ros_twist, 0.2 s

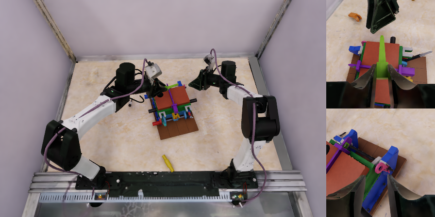R 450 -142 138, 51 81 -30, 70 -59 -40, 33. L 352 -3 240, 37 -89 -26, -93 -38 -2, 17. Camera -159 -17 945, 49 3 -87, 0 -100 -3

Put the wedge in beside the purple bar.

right_twist: {linear: {x: 0.000, y: 0.001, z: 0.001}, angular: {x: -0.02, y: -0.01, z: 0.00}}
right_gripper: {position: 0.034}
left_twist: {linear: {x: 0.096, y: 0.104, z: -0.016}, angular: {x: -0.05, y: -0.03, z: -0.17}}
left_gripper: {position: 0.000}
